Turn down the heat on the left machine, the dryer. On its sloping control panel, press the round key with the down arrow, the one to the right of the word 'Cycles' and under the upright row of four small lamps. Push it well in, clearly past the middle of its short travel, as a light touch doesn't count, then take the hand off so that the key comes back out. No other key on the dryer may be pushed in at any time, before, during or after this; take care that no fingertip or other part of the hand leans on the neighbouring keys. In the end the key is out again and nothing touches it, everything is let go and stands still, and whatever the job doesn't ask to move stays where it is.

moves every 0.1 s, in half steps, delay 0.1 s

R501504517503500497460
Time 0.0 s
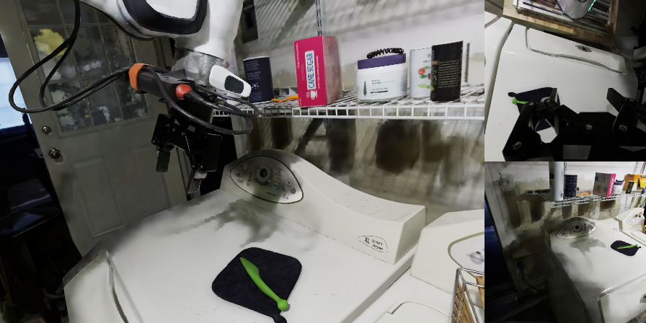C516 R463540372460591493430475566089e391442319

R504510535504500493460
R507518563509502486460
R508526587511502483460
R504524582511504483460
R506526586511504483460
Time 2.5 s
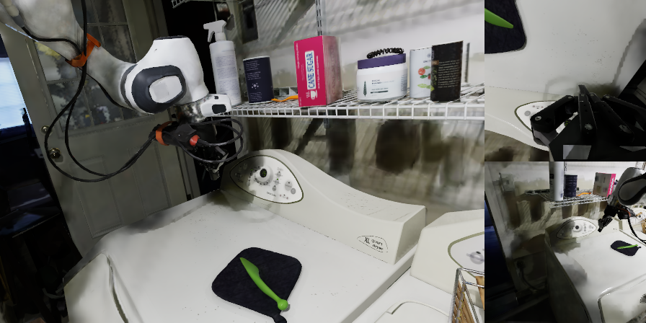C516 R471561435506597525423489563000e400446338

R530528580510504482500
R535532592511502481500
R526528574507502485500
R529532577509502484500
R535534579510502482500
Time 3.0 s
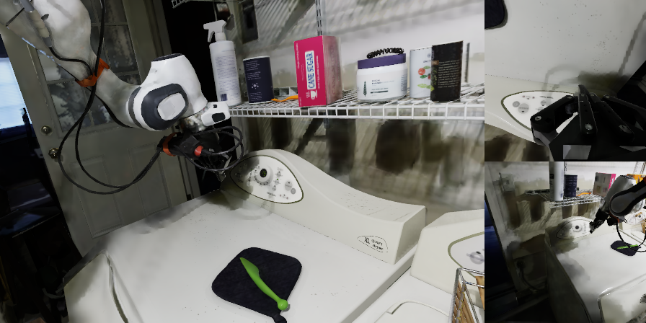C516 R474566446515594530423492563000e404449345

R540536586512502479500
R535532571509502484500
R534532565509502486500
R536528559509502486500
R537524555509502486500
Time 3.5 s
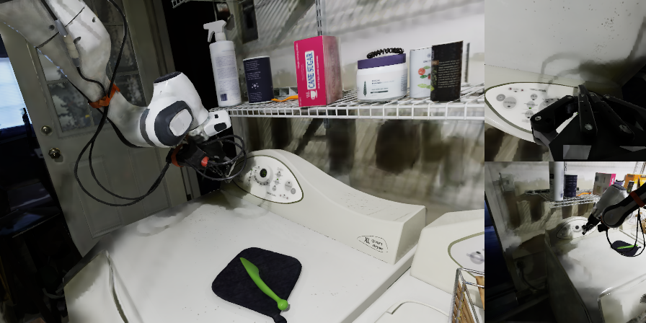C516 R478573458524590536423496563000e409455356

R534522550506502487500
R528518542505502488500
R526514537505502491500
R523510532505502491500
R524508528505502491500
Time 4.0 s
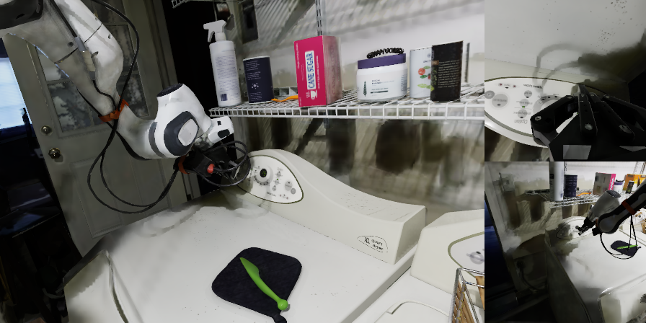C516 R481577464530587538423498564000e410460362

R523508525504500493500
R521508525504500493500
R521508525504500493500
R519504521504500493500
R514502517
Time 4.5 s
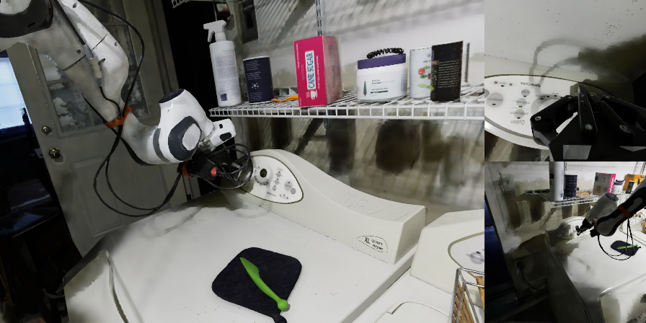C516 R483579467532586540423499564000e411462365

R511500515
R511496512
R511496512
R511494512
R508496509
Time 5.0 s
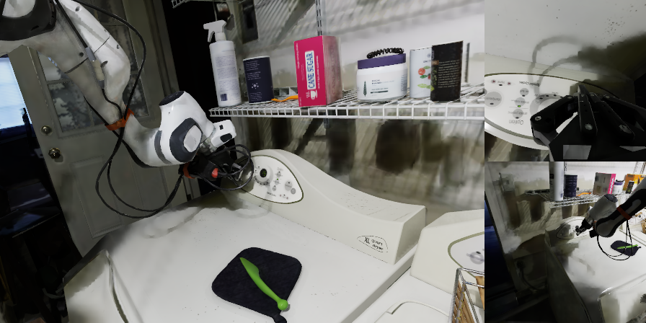C516 R484580468533585541423500564000e411463366

R505500507
R503502503
hold
hold
hold
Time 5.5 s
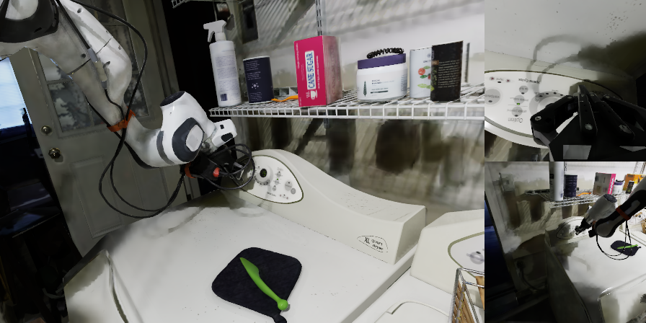C516 R485580469534585541423500564000e411464367

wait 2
R496504507
R491510516
R490520528
R490530536
R498532537
R507532535
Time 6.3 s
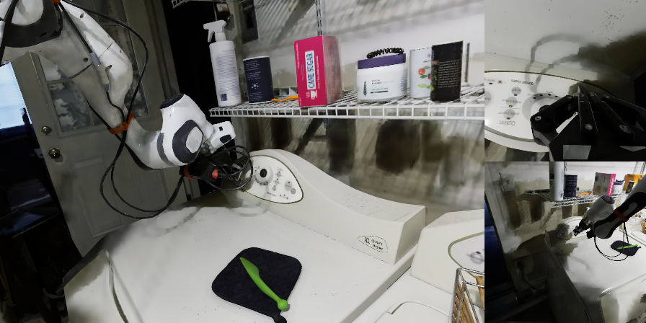C516 R483582472534585541423500564000e411466370

R517526530
R525522526
R525516521
R524514518
R521512512
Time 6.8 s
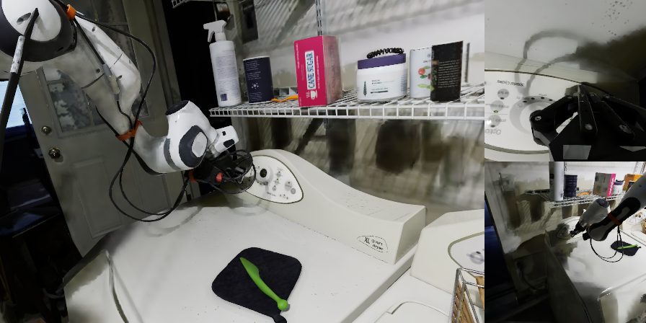C516 R486586477535584541423501564000e412470374

R515510510
R509508508
R506508508
R505508507
R505508507
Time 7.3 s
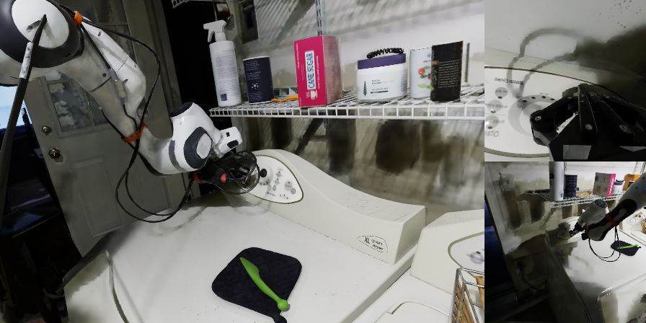C516 R488587478536584541423501564000e413473375

R506508505
R509510508
R511512509
R514514512
R514514512
R514514512
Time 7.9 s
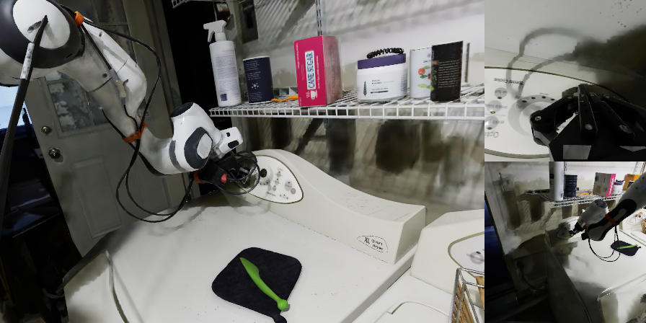C516 R488587479535584542423501564000e413473375

R514514512
R514514512
R514514512
R514514512
R514514512
R514514512
R514514512
R514514512
R514514512
R514514512
R514514512
R500504503
R488494493
R468478479
R450460463
R431434445497500503540
R418414426499502504540
R419408422499502504540
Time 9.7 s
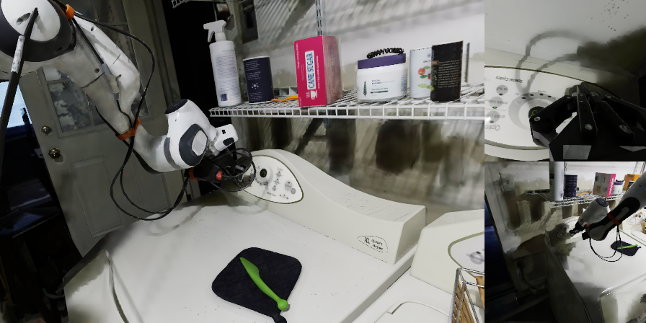C516 R484583477535584542423501564009e410469373

R425412419498502506540
R438430425496500505540
R450446432495500506540
R463470445495500506540
R472486456495502506538
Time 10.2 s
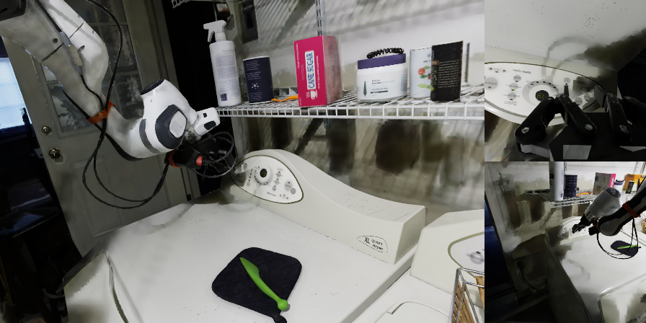C516 R476569470536583543423500564056e402458364

R477496465493502505528
R482502472493500505519
R482502475493500505510
R484500476493500505500
R485498480
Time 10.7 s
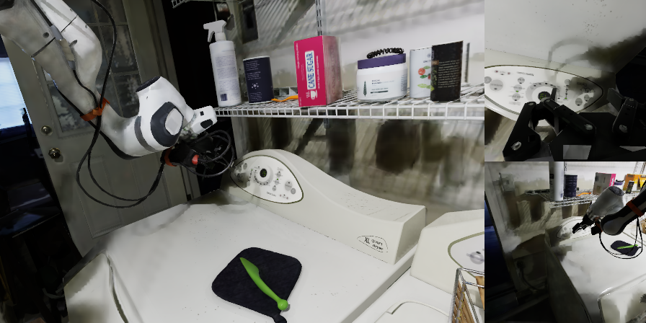C516 R474568467535584542423500564089e401456361

R487494487
R492496494
R497498497
hold
R500504503
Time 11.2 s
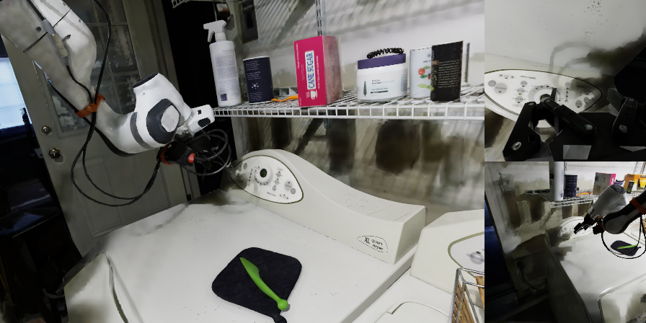C516 R473567465534585540424500565089e401454358

R502504504
R502502504
R505502504
R505502504
R505502504
R505502504
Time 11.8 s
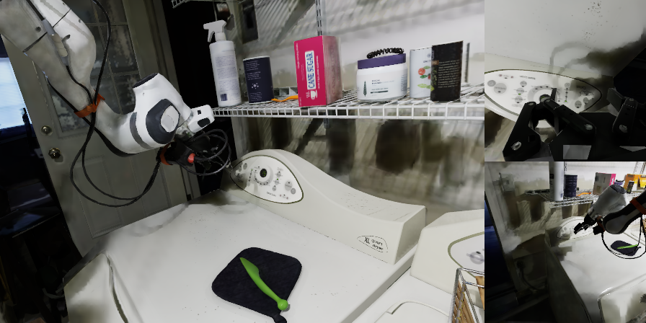C516 R472567465534585540423500564089e401454358

R505502504
R505502504
R505502504
R505502504
R505502504
R503500505
R502500504
R502498504
hold
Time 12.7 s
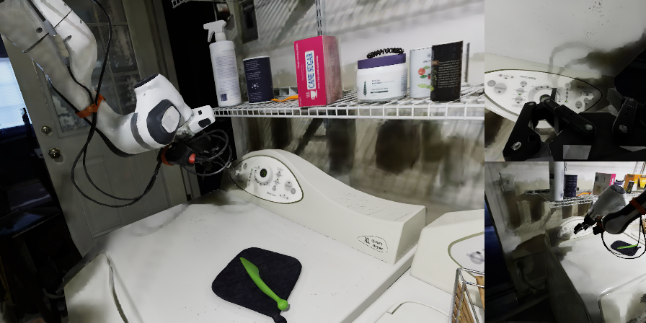C516 R473568465534585540423500564089e401454359

hold
hold
hold
hold
hold
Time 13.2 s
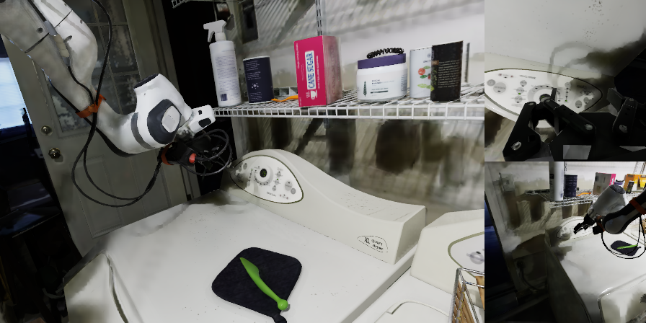C516 R473568465534585540423500564089e401454359

done
